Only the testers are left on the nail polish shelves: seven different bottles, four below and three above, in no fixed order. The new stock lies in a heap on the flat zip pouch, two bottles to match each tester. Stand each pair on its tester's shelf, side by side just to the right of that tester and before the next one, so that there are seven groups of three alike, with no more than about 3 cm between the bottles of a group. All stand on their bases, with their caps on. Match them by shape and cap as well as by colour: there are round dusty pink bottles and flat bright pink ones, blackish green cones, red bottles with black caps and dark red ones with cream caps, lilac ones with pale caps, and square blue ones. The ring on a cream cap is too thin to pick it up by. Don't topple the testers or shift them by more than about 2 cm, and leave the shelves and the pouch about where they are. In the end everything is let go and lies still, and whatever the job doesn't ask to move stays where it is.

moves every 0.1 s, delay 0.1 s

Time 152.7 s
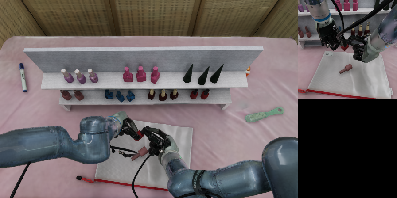C568 R497677296448494585534590527025e557585261 L490679292578558476471568568025e434573262

R499500499500500500477
R499500499500500500477
R499500499500499501495
R498500499500499501495
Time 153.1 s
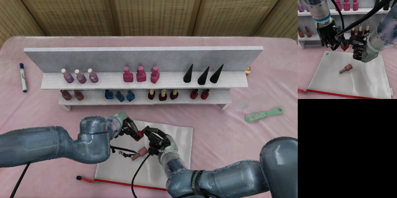C568 R497677296448493585534590528010e557585261 L490679292578558475471568568025e434573262

R499500499499500500495
hold
hold
hold
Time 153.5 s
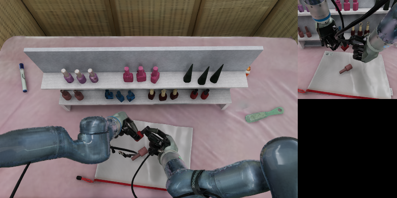C568 R497677296448494585534590527010e557585261 L490679292578558475471568568025e434573262

hold
L500500501500500500524
L500500501500500500524
L500500501500500500517
L500500499500500500505
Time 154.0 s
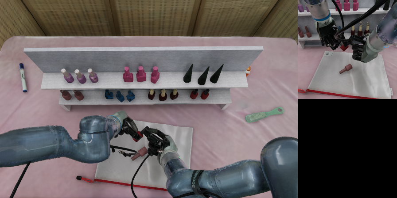C568 R496677296448494585533590527010e557585261 L490679292578558476471568568034e433573262

R509506499501500498495 L493494502
R517511497502501497495 L487488506
R533511503505502491495 L477482511501501500500
R541506510508501486495 L471479512502502500500
